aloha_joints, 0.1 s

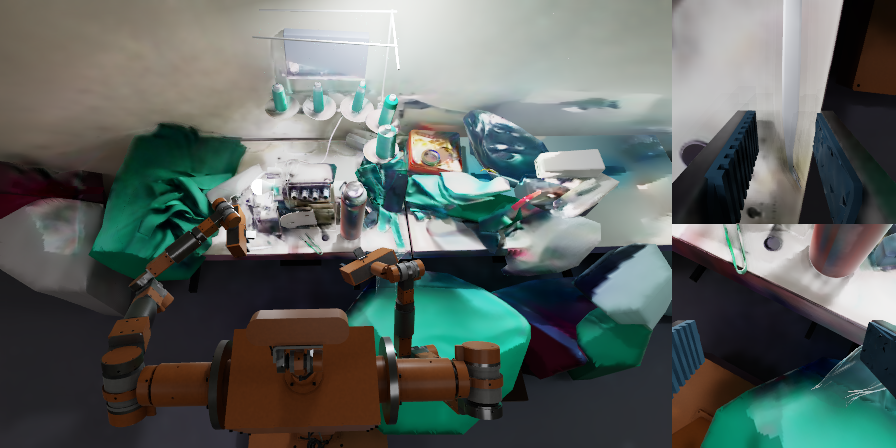R joints 115 -97 -97 -118 8 110 -15, 423 -143 134, 51 27 -82, 47 -88 0, 87. L joints -131 -75 145 -85 -44 94 33, 539 252 27, 2 -9 -100, -99 -11 -1, 29. Camera -120 -44 1336, 50 -3 -87, -2 -100 2
[-2.288, -1.302, 2.524, -1.478, -0.764, 1.643, 0.582, 0.33, 2.016, -1.697, -1.685, -2.051, 0.145, 1.927, -0.258, 0.99]

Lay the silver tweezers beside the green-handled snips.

[-2.286, -1.303, 2.527, -1.476, -0.762, 1.641, 0.585, 0.30, 2.016, -1.697, -1.685, -2.051, 0.145, 1.927, -0.258, 1.00]
